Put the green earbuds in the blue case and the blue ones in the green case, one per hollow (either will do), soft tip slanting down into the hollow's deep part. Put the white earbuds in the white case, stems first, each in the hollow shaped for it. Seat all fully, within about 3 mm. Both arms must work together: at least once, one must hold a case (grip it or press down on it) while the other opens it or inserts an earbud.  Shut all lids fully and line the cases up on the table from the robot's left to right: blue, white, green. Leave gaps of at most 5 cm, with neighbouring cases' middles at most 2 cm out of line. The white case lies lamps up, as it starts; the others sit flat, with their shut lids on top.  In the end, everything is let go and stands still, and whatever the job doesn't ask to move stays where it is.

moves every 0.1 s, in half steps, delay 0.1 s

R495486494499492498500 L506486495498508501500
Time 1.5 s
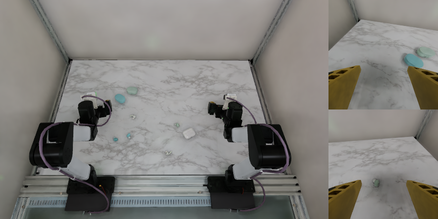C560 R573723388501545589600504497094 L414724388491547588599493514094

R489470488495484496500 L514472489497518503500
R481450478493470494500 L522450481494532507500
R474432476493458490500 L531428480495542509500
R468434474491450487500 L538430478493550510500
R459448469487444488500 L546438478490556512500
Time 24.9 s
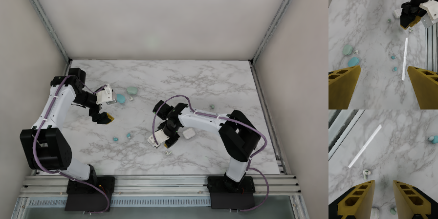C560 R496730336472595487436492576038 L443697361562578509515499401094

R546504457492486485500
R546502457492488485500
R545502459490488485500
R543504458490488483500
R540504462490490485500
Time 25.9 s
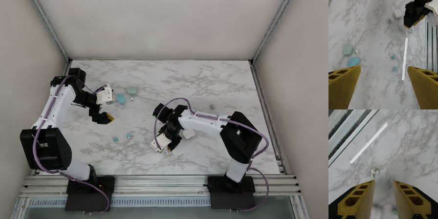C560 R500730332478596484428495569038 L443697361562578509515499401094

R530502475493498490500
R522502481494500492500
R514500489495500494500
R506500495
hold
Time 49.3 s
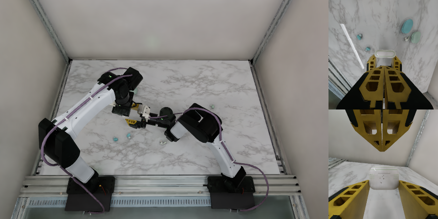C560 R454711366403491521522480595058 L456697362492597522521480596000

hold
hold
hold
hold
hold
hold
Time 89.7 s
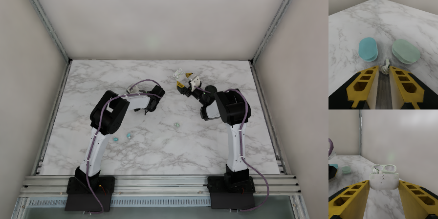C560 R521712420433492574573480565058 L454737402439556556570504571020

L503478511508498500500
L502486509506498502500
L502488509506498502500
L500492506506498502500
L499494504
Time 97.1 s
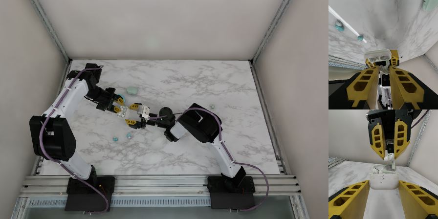C560 R454712365402492520521480596058 L452701367556583503536472589020

L500508500494496498500
L502512501496496499500
L504514501
L504516501
L505512504
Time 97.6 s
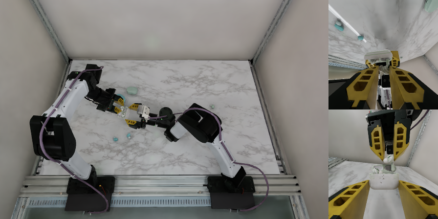C560 R454712365402492520521480596058 L452702366557582503534473590020

L507512504
L508512502
L508514502
L510514503
L510516503
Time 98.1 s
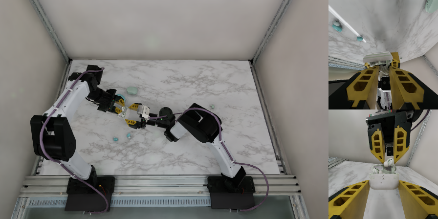C560 R454712365402492520521480596058 L452704367557582504534473590020

L512518501
L510520501
L508516502
L505512504
L503510503496498501514
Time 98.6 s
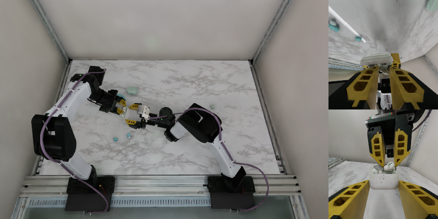C560 R454712365402492520521480596058 L454705367557582504534473590020

L504510501496500501506
L504510501
L504510501
L502510501
L499510502
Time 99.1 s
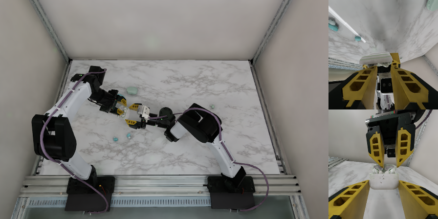C560 R454712365402492520521480596058 L454705367557582504534472590027

L499510502
L494498500
L490484499
L484472497
L480462496
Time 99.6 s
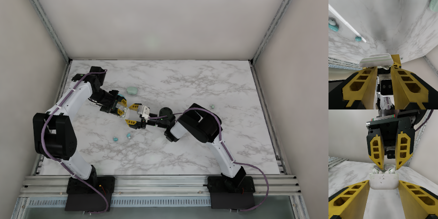C560 R454712365402492520521480596058 L454706367557582502534474591027

L479458494
L476458491
L478468489
L484476489
L489482488
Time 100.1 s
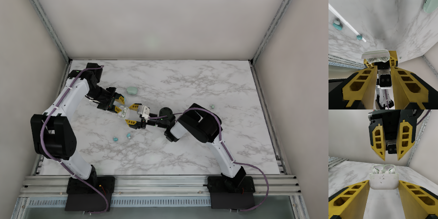C560 R454712365402492520521480596058 L452702367557582503533474591027

L490482491
L492482493
L491482495
L493484496
L495486496
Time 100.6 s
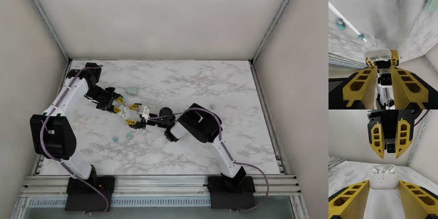C560 R454712365402492520521480596058 L451701367556583502534475591027

L499490496
L501492498
L500494500
L500494500
L500494500
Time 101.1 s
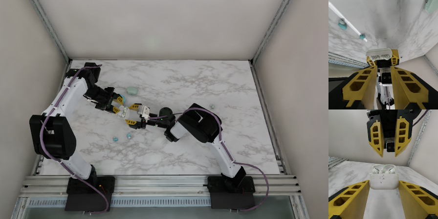C560 R454712365402492520521480596058 L451700366556583501534475591027

L500496500
hold
hold
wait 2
L491506502494496492500
L481510501490492485500
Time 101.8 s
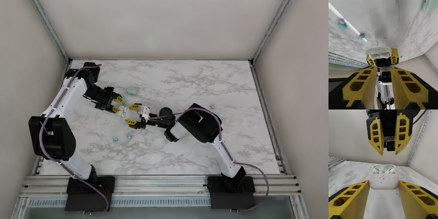C560 R454712365402492520521480596058 L451699366557582502534474590027

L471516498485488479500
L471526492480490475500
L486532485479496479500
L492540483478500483500
L498542485479500486500
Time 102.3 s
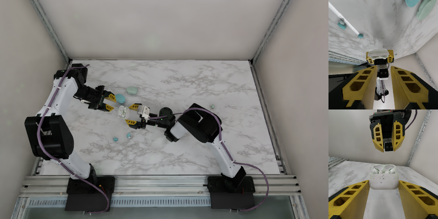C560 R454712365402492520521480596058 L444698368565576506523472593027

L495544488481500488500
L493544490482500491500
L497540489483500493500
L498540487483502493500
L497542489485502496500
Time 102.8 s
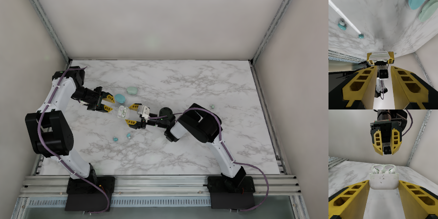C560 R454712365402492520521480596058 L442700368569573505521474594027

L496544491485502496500
L499542489485502496500
L501538488485502496500
L503534488487502496500
L504532487487500496500
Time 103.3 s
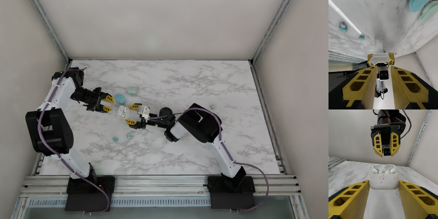C560 R454712365402492520521480596058 L441702369569572504522474594027

L504532487484500497500
L503532488486500498500
L502526492488500499500
L502516494492500498500
L503506497
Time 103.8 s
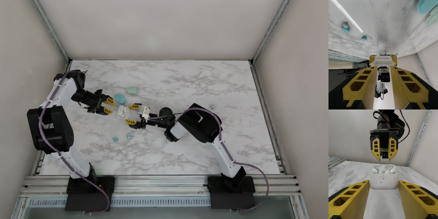C560 R454712365402492520521480596058 L441706367570571500521479595027

L502502499
hold
hold
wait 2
L503510503
L507522504
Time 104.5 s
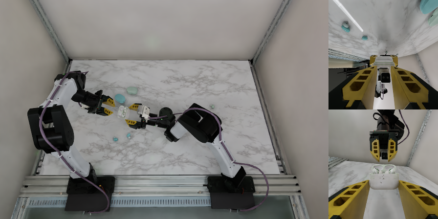C560 R454712365402492520521480596058 L442706367571571499521480596027

L511530505
L512532510
L516526511
L518520511
L516512511
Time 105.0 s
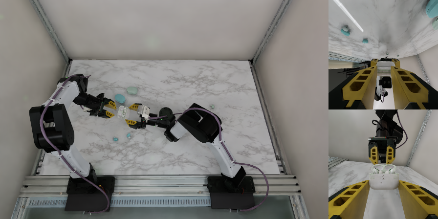C560 R454712365402492520521480596058 L443711366571571499521481596027

L509506511
L510502507
L515498504
L518496501
L520494502
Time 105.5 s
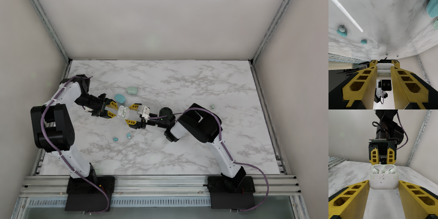C560 R454712365402492520521480596058 L444712367571571499521480596027

L514490502
L510484501
L508480502
L508478502
L508474500
